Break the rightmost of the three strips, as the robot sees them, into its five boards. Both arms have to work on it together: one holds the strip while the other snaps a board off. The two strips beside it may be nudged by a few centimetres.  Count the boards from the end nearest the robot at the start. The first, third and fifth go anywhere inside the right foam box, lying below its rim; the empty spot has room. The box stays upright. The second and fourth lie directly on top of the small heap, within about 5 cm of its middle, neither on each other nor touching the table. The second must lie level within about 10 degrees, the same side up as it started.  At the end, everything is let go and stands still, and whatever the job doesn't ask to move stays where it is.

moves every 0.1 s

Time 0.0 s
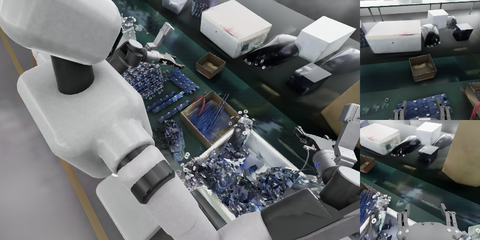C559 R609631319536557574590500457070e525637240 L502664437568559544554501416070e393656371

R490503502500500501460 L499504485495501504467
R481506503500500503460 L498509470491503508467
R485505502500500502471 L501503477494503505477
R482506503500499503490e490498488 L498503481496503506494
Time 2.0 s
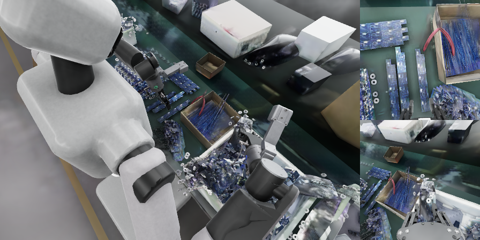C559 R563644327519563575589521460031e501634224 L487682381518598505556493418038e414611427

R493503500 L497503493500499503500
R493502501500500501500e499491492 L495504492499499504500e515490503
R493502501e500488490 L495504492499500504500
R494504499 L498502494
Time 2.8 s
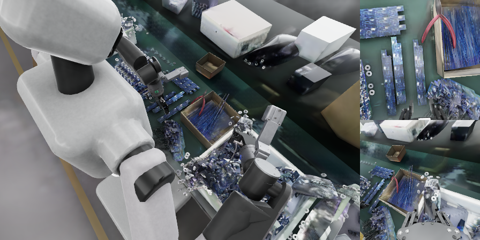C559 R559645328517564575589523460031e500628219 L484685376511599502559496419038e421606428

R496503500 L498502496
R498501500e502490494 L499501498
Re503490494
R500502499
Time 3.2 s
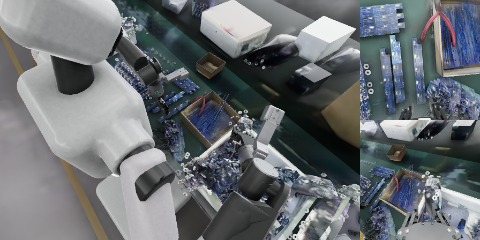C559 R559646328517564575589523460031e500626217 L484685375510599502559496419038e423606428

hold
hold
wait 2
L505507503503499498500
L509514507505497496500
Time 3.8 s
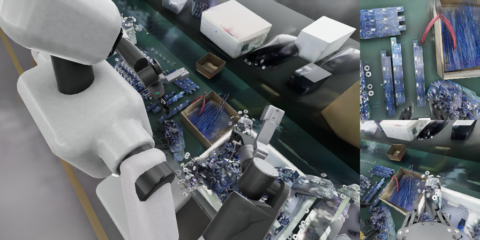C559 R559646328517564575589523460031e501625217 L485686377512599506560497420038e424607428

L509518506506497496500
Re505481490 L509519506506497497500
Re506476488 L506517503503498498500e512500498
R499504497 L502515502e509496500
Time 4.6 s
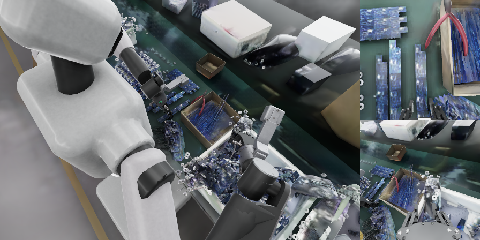C559 R559646327517564575589523460031e502617213 L488698379516598512562500422038e428609426

L500508500501500500461
L500503500501500500461e505497500
L500501500500500500473e503495501
L500500501500500500475
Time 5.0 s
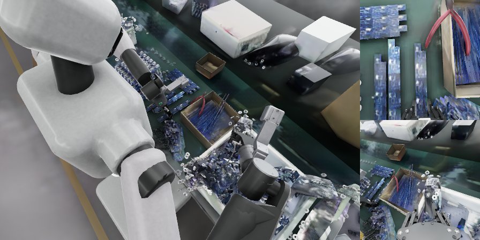C559 R559646327517564575589523460031e502616212 L488699379516598513562500422025e429609426

L500500501500500500475
L500500500500500500475
hold
hold
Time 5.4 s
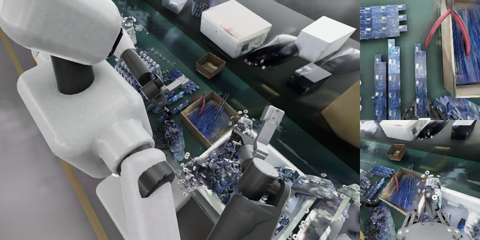C559 R558646327517564575589523460031e502616212 L488699379516598513562500422025e429609426

L500488501
L499476502
Re504490497 L506466504500502496490
Re504488496 L511463506499503494490
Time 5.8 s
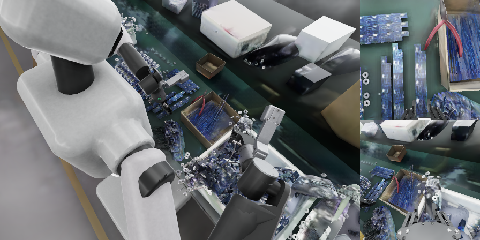C559 R559645328517563576589523460031e503614212 L488692379517598513562500421025e428606427

R499502499 L510471505499502495490
L513471505500503494490
L515468504499504493490
L518464505499504492490
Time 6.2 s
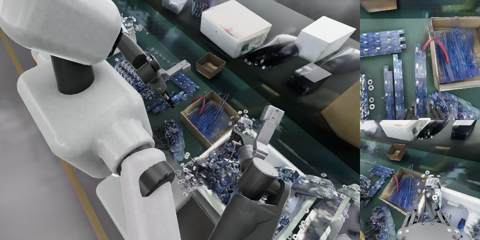C559 R558646328517564575589523460031e503613211 L492681381524596510558494419025e424600429

R495501504503500504500e502491497 L523468502499505490490
R489503508505501508500e501493498 L527470497499506489490
R488507506504501509500 L526473496499506490490
R487507508506500510500 L530478491499506489490
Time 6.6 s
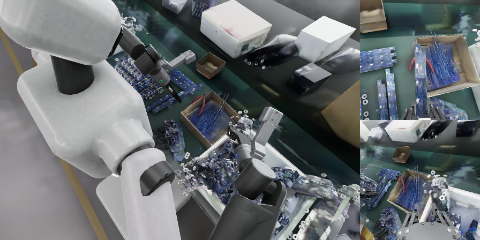C559 R554647331511560579586534462031e503612211 L503668380539592506549485414025e422596430

R486506509507501511500 L533483488499507488490
R487505508506501510500 L530487486498506490490
R488505509506501509500 L529489486498506490490
R487505510507501510500 L532488484499507489490
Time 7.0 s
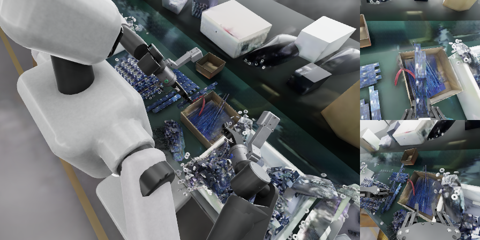C559 R549649334504554584580549465031e502613211 L516663375553585500538476411025e425596430

R487505509507501510500 L529490485499506490490
R487505509507501510500 L530489485498506490490
R486505510507501510500 L531489484498507490490e509514496
R487505509506500509500 L529489485499506490490e509515496
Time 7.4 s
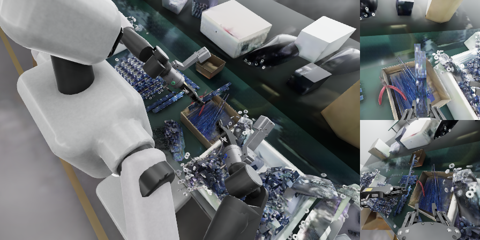C559 R544650338498547588573561469031e501614211 L526659370563577494527471408025e429598429

R488506513506500509500 L528491485498505491490
R490507516505501508500 L526491486498505492490
R490507516504500507500e506511506 L523491489499505492490
R492505514504500505500e505511506 L518493491499504494490
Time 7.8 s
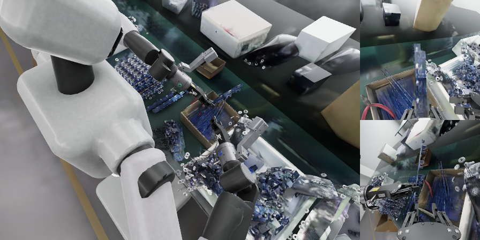C559 R538653344493539592565572474031e504617213 L537656364572568487515466407025e433602427

R496503509503501503500 L511496494499502496490
R498503508 L510496494499502497490e503507498
R500504508501500501500 L510496494499502497490
R500503509 L510496495499502497490
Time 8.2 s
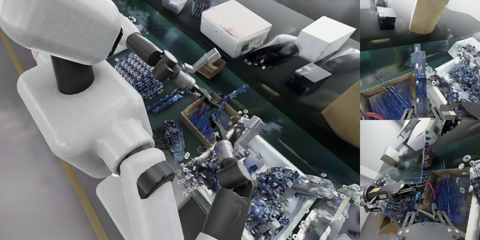C559 R537655348493537593563574476031e506619215 L541654362574565484511465407025e434603426

R500502507 L507496496499502497490
R500501506 L506496496
R500502505500501501500 L506497496500501498490
R500502506 L507496496
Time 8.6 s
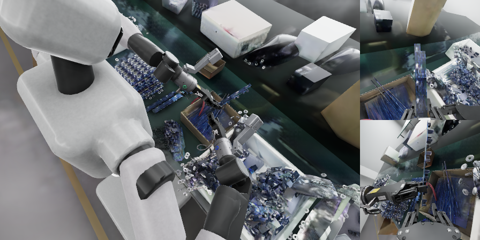C559 R537655350493537593562574476031e508620216 L544654361576563483509464407025e435604426

R500502506 L506496497499501497490
R501501504 L505497498
L502499500
hold
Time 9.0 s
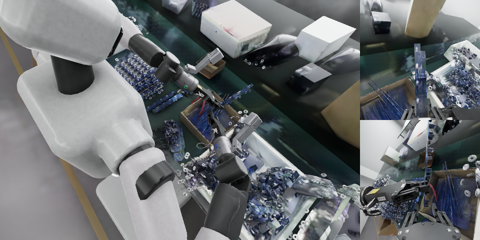C559 R537656351493537593562574476031e509622217 L545653360577561482507463407025e436604426

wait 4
R500505509
R499510518
R498510522501500501500
R499509522
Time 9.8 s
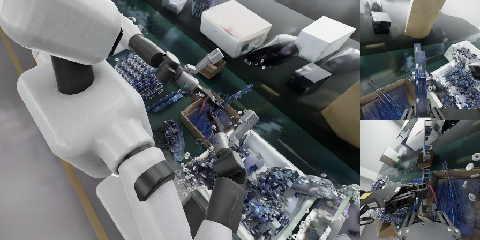C559 R536660358493537593561575475031e512625221 L545653360577561482507463407025e436604426

R501504514501500500470
R501499506501500500470
R501498502500500500482
R500500501500500500489
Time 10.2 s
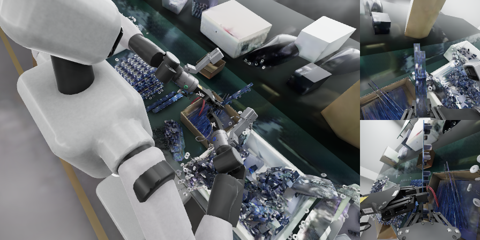C559 R536660360493536593561575475012e514627223 L545653360577561482507463407025e436604426

R500500500500500500489
R500500500500500500489
R497503499501498494490
R493506497501495487490
R489509495501494485490
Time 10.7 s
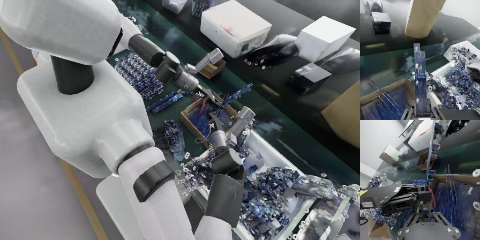C559 R536661360494535593571567479012e513626222 L545653360577561482507463407025e436604426

R487511494500493485490
R491504484500495490490
R495496475500497495490
R505493469498500495490
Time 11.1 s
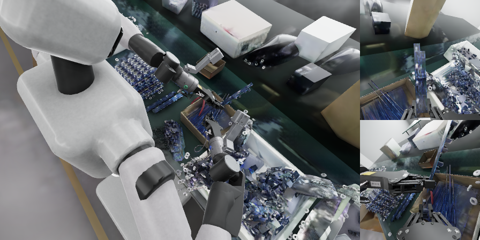C559 R534661353494535593580557484012e512619217 L545653360577561482507463407025e436604426

R513492468496503495490
R515492470497504495490
R519493473497506494490e471493488
R525493475496507492490e472498492
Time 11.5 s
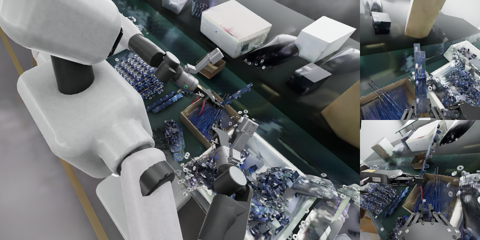C559 R542658342504540592584549476012e503613211 L545653360577561482507463407026e436604426

R527491478496508492490
R528491479497507492490
R529493478496507491490
R528494478496507491490
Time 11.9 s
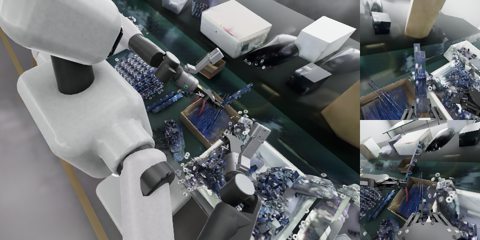C559 R554654333518543589586536465012e497612210 L545653360577561482507463407026e436604426

R528501480495503491490
R528509481493500491490
R528512482492499491490
R525517486492498493490
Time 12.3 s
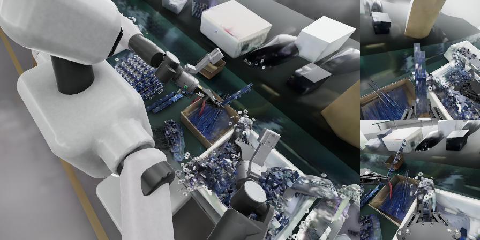C559 R565658326525548584590522461012e498610209 L545653360577561482507463407026e436604426

R524524488491496493490e520498503
R519522492492496495490e518499504
R516520497493499497490
R514522500492500498490
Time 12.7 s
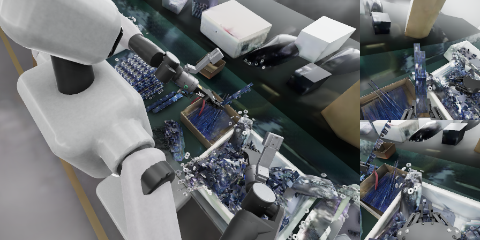C559 R572666322525555580592513462012e504609210 L545653360577561482507463407026e436604426

R508515501494500499490
R507513503495501499490
R507514504495502499490
R505515504495502500490
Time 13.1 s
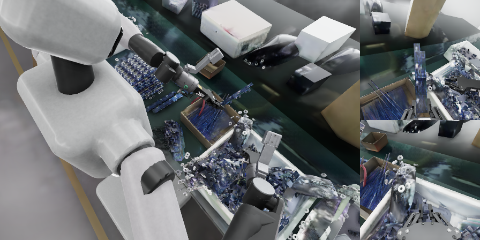C559 R576673323529562573591508458013e510608212 L545653360577561482507463407026e436604426

R503509503497501500490
R503508503497501500490
R503508503
R502507503498501500490
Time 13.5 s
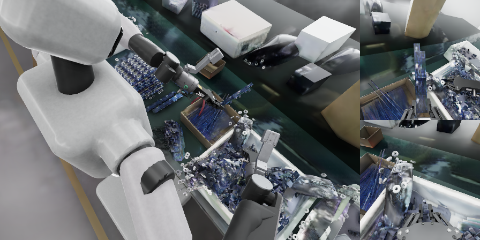C559 R577677323530564571590506456013e514608213 L545653360577561482507463407026e436604426

R502506502
R502505503498501500490
R503505502498501500490
R502504503498500500490
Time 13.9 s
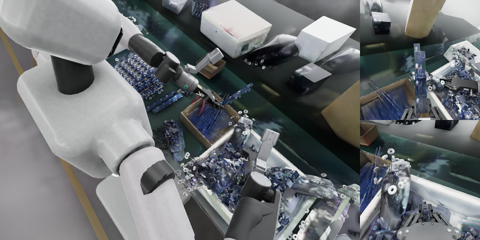C559 R578679324531566568589505455013e516608214 L545653360577561482507463407026e436604426

R501503502
hold
hold
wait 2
R500500500499500500514
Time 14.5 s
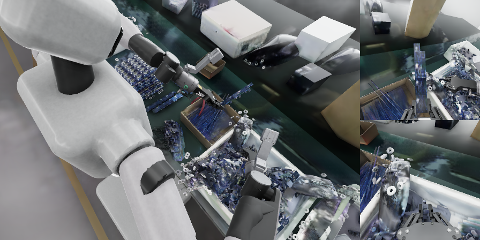C559 R579680324531567568589505455013e517608215 L545653360577561482507463407026e436604426

R500500500499500500514
R500500501500500500512
hold
hold
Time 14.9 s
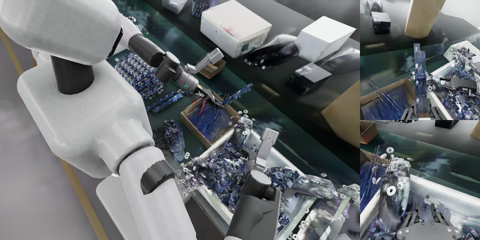C559 R578680324531567568589505455025e517608215 L545653360577561482507463407026e436604426

hold
hold
R494486497504498500500
R488472495509495500500
R481462494513495501500
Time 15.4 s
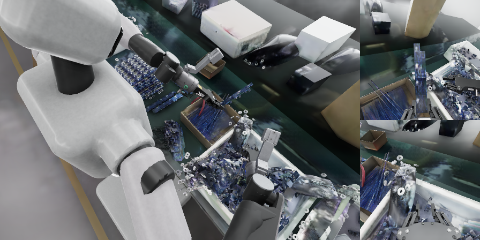C559 R575671324527560575591508460025e511609213 L545653360577561482507463407026e436604426

R476458494515496503500
R471460503514501506511
R469465510513506509511
R470470520511505512507e476517502
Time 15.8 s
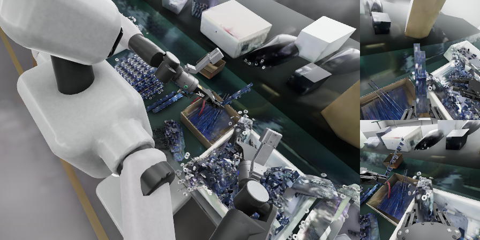C559 R564657327523548585589525461035e498612210 L545653360577561482507463407026e436604426

R476476523509503515500e490519505
R484479527508500515500
R489483528507498515500
R493487528505497516500
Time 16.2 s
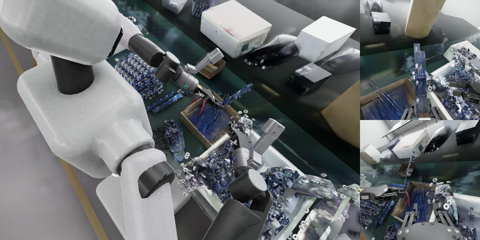C559 R557649337513543589579550465036e501617213 L545653360577561482507463407026e436604426

R496489528504496516500
R497489528504495515500
R497489528504495515500
R497493531503496513500
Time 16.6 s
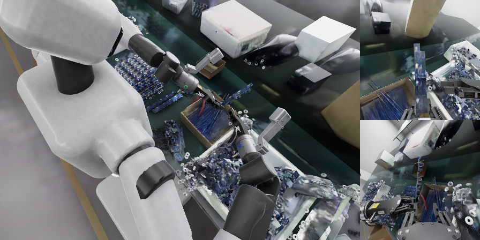C559 R555646347499539592568568472036e514617217 L545653360577561482507463407026e436604426

R497498531502497510500
R498499520501498505500
R499502516
R499504517e511508512
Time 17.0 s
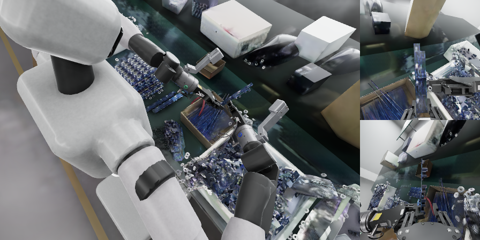C559 R554646356493537593562574475036e524615222 L545653360577561482507463407026e436604426

R498505517500499501500e509511513
R500501512
R501500510
R500501509
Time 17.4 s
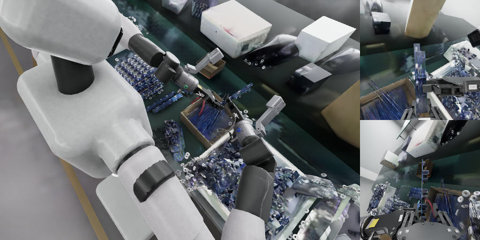C559 R553647362492537592562575475036e527618226 L545653360577561482507463407026e436604426

R499502508
R499502507
R499502507
R500502507
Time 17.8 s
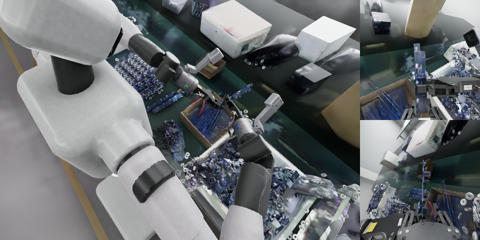C559 R553648364492537592562575475036e528621228 L545653360577561482507463407026e436604426

R500502507
R500502505
R499501502501500500465
R500500501500500500465
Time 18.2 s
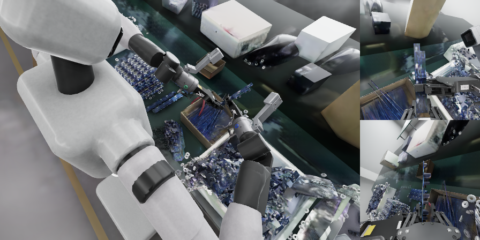C559 R553649366492537593562575475018e528622229 L545653360577561482507463407026e436604426

R500500500500500500477
R500500500500500500489
R500500500500500500489
R500500500500500500489
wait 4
L496503498501497494490
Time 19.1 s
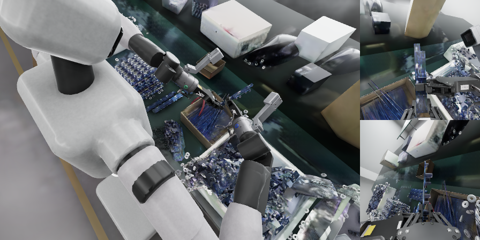C559 R553648366492537593562575475013e528622229 L545653360579559483507464407026e435605425

L493506497501495487490
R499502500 L487512494501494485490
R499502500 L485514493501494486490
L476516491500497492490
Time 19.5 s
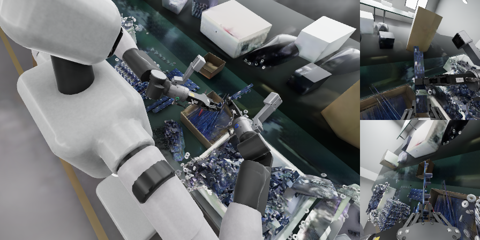C559 R553649366492537592562575475013e528623229 L542655359591541491507465407026e432613424

L469518490
L469516490503503506490
L472514487506507512490e491497503
L476509488507510513490e496492504
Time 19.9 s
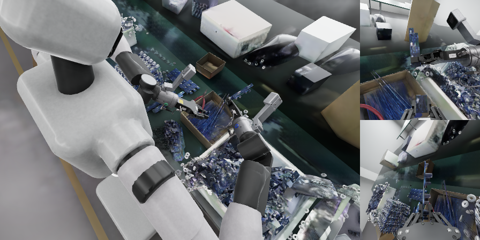C559 R553649366492537592562575475013e528623229 L530661354585551487504470405026e428613425

L479507490507509513490
L481506491508509513490
L482505489508510513490
L482505488507510512490
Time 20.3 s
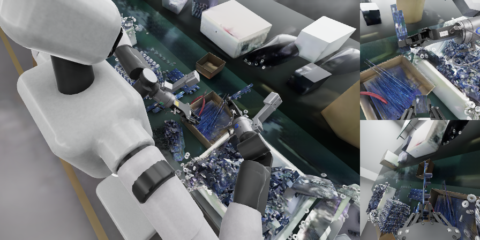C559 R553649366492537592562575475013e528623229 L521665350571569483496480402026e431608426

L482505489507510512490
L481506489508510513490
L482505489508509513490e519496495
L483505488508510512490e521497494
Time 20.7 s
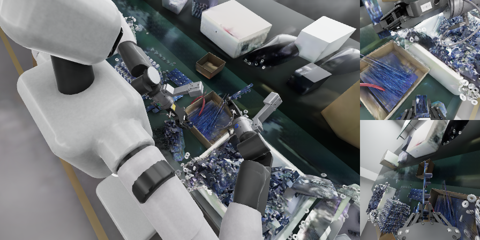C559 R553649366492537592562575475013e528623229 L512669345553583483485489402026e438605425

L483506488507510512490
L482507489508510513490
L482507490508509513490
L484514490508510512490
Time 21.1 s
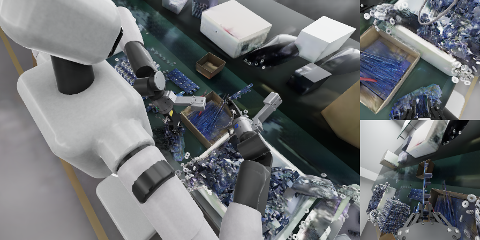C559 R553649366492537592562575475013e528623229 L504672341536592485475494403026e446602422

L485522491508510512490
L489528494506507509490e524494486
L495526497504505505490e517495489
L498522500504503503490
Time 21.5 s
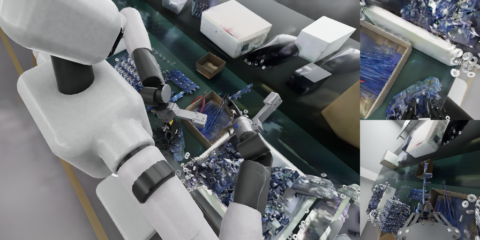C559 R553649366492537592562575475013e528623229 L500682339522597490465499406026e456600416

L498517500503502503490
L498514499501502502490
L498512500
L498511500501501501490
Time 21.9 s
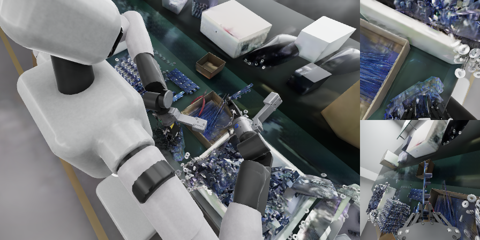C559 R553649366492537592562575475013e528623229 L500687338520598491463500407026e457602415

L498510500e505498496
L499509499e505498497
L500508501
L499508501
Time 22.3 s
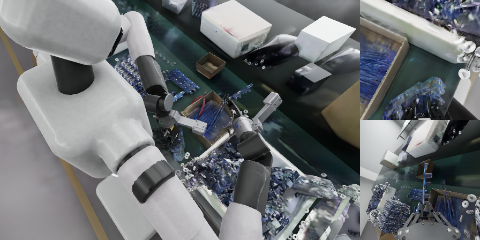C559 R553649366492537592562575475013e528623229 L500690338520598492462500408026e458602414

L498506500
L499503499
hold
hold
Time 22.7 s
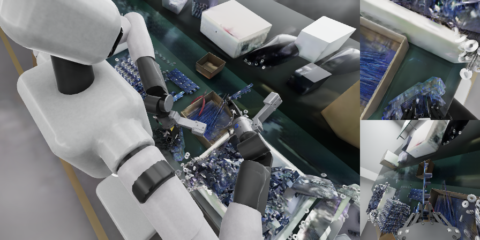C559 R553649366492537592562575475013e528623229 L500691338520598492462500407026e458603414

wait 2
L499501500500500501514
L499501500500500501510
L500500500500500500508
hold
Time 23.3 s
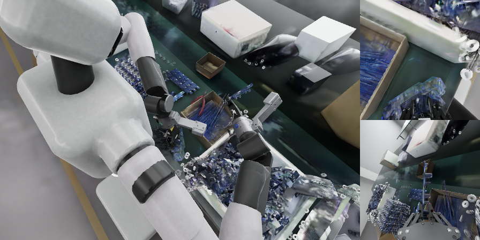C559 R553649366492537592562575475013e528623229 L500691338519598492462500407034e458602414

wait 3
L500486500
L500472500
L508461507499499497500
L513458512497497495500
